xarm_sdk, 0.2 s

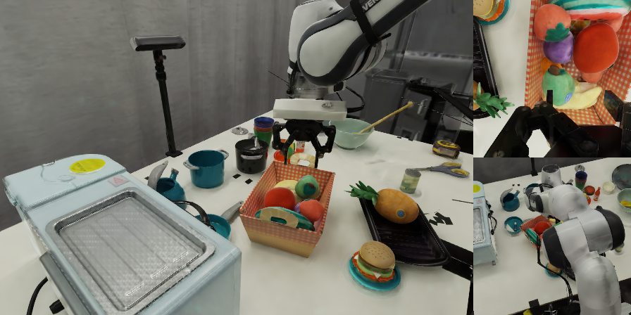R 623 -21 163, -4 -1 -100, 91 42 -4, 68. Camera 362 545 502, 56 -68 -47, -77 -64 1
arm.set_servo_cartesian([623.4, -21.0, 163.5, -177.8, -0.2, 114.9])
arm.set_gripper_position(655)

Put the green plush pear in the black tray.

arm.set_servo_cartesian([608.8, -49.5, 138.4, -180.0, -0.2, 119.1])
arm.set_gripper_position(654)
